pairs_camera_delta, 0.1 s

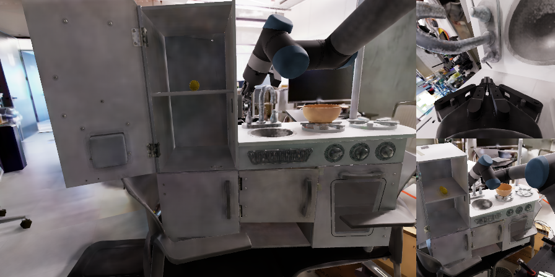R 123 -134 772, -26 64 72, -15 71 -69, 1. Camera 421, -6 -97 -23

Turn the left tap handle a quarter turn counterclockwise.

position x=-2 y=+0 z=+0 rotation rx=-0.1 ry=-0.1 rz=+0.1 grip=-1
